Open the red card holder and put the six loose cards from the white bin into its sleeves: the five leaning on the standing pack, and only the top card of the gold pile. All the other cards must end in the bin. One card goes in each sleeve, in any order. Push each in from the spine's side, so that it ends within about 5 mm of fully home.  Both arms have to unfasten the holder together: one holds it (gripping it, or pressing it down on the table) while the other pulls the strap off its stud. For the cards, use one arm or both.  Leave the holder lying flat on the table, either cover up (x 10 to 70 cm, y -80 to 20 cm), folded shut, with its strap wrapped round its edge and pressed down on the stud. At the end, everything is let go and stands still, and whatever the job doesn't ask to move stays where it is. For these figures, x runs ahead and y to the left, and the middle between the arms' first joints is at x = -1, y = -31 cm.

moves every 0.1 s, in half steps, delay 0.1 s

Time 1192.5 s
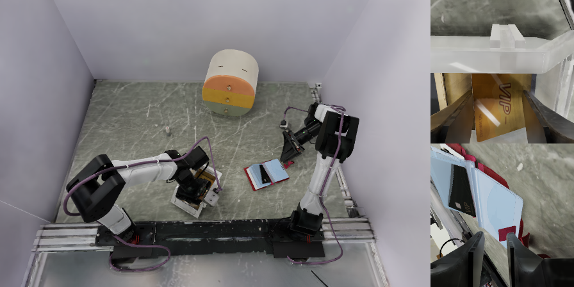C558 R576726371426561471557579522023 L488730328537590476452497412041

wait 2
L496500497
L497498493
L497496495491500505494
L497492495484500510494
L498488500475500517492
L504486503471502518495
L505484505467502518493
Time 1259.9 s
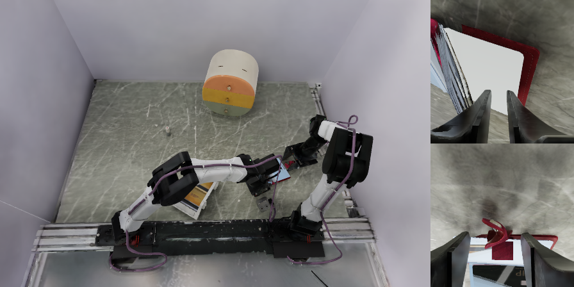C558 R583733369482598496536502407049 L551730354537591516415540467013

R492500485493498503500 L503464490
R492500485493498503500 L494478487497500506500
R492500485493498503500 L486490484495500507500
R492500485493498503500 L481500481495500507500
R494500487493498503500 L482500481495500507500
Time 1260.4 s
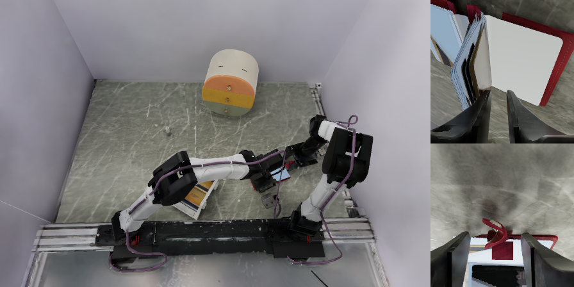C558 R583733369482598496536502407049 L554726355539590517416543468013

R494500487493498503500 L484498484495500507500
R494500487493498503500 L484498484495500507500
R494500487493498503500 L486498484497500506500
R496500487 L492494487
R497500492 L497492490
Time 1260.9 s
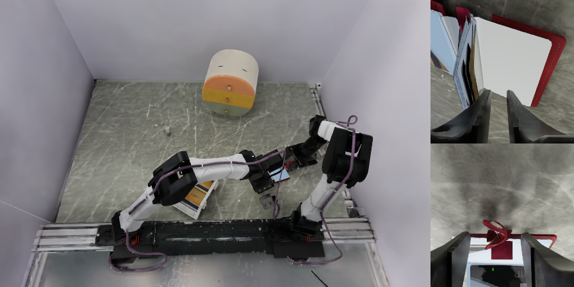C558 R582733368481598494536501407049 L552727354536592516414540467013

R499500496 L499490494
L499490496
L501490496
L501490496
L500490498
L500490498
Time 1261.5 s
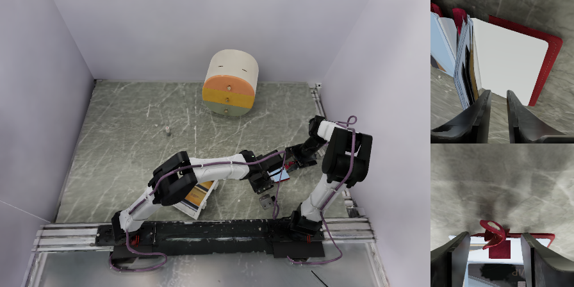C558 R582733367481598493536500407049 L551727353535592515414539467013

L500490500
L500492500
L502494500
hold
hold
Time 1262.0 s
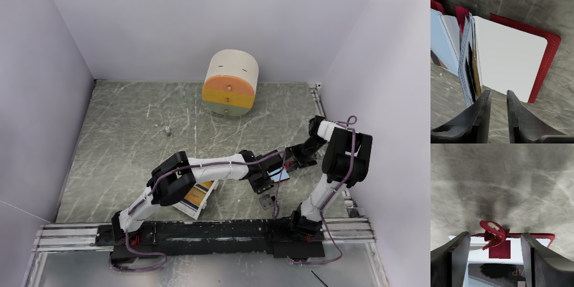C558 R582733367481598493536500407049 L551726353536592515414539467013

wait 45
L511496506501500496500
L522488513501500492500
L534484517503500490493
L542486518503500490493
L544494516504502488494
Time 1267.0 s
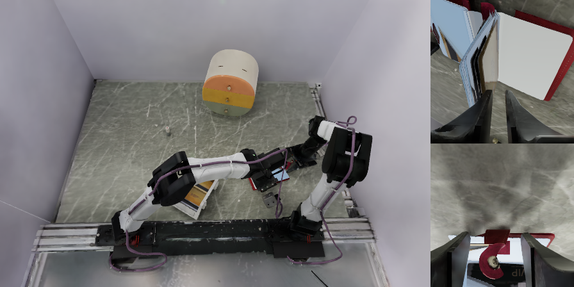C558 R581733367480598492536500407049 L556722355541589518417545468004

L542500518504502488500
L542508518504502486496
L548510519504502484500
L550516517507502483500
L548518517507502483500
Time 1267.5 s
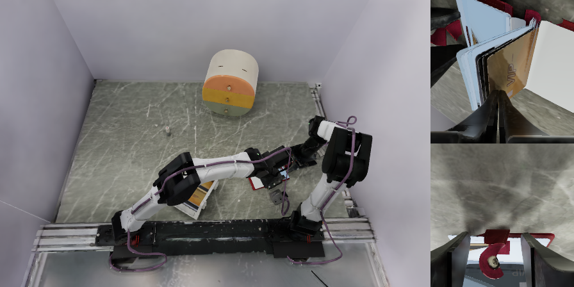C558 R581733367480598492536500407049 L563722358547586520420551469000

L537516511504502486500
L531516512504502486500
L527514510504502488500
L527514510504502488500
L520518505503502492500
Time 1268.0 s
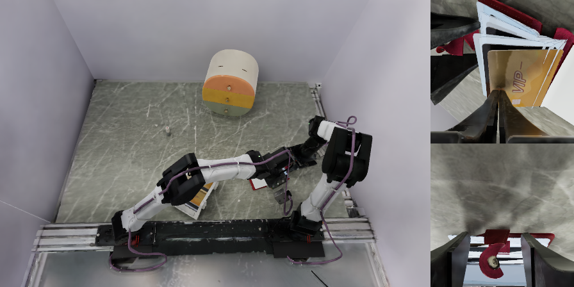C558 R581733367480598492536500407049 L569723360554581523424558470000

L516524504501502492500
L514526504501502492500
L513528506503502492500
L508536501
L500540498
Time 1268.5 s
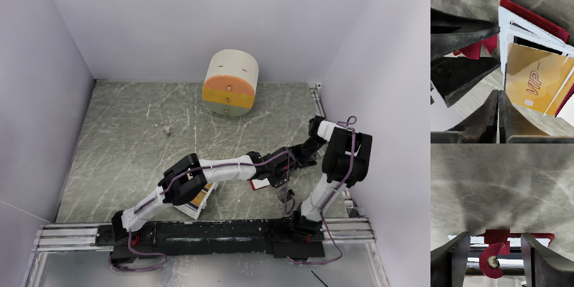C558 R581733367480598492536500407049 L573723362559577525429564472000

L494536497
L492532497
L492530497
L492530497
R501500504 L492528497
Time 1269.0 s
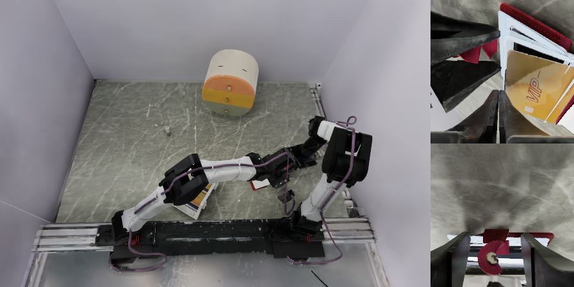C558 R581733366480598491536499407049 L574725362560576525429565472000

R501500504 L496520497
R501500504 L499510496
R501500504 L499504496
R501500504 L499504496
R501500504
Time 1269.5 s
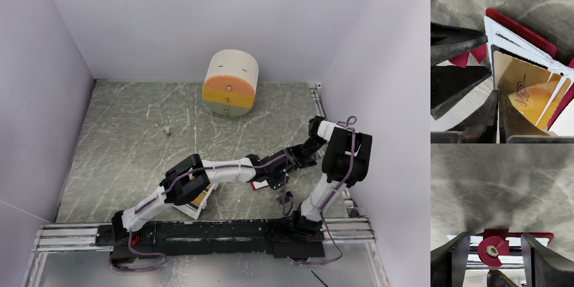C558 R581733366480598491536499407049 L573728362559577525428564473000

R501500504
R501500504
R505500505508502487500 L500480500
R509500507511502477500 L502458500498500502500
R509500507511500477500 L477446491497498506500
R509500507509502481500 L456434482497498508500
R509500505508502489500 L431438472497498508500
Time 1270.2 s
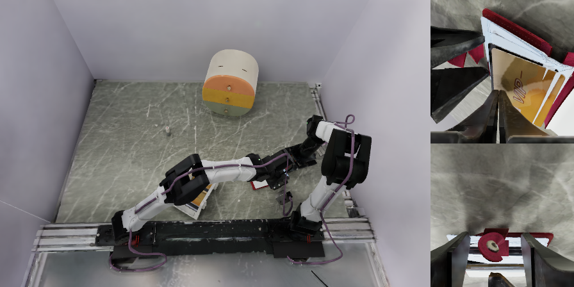C558 R582733366486599493538499407049 L571728360556580522425560472000

R509502505507504491500 L416428466497498504500
R509502505507504493500 L431422472
R507502505507504493500 L442432469503498492500
R507500505505504493500 L446448466506498487500
R507502505503502492500 L448464466506498487500
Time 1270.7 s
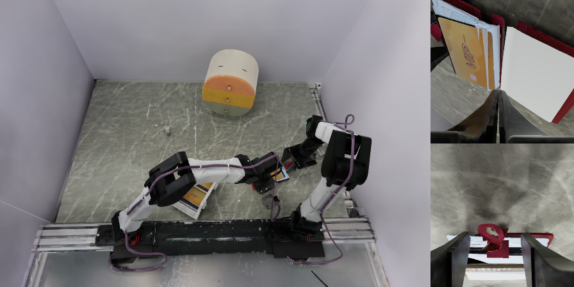C558 R582733366487599495536500407049 L554726353550585520421553470000

R507502505 L451464463506498485500
R506500503 L460452468507496479500
R506500503 L464448473509494477500
R506502503 L474456482509494477500
R506500503 L491464491509492477500
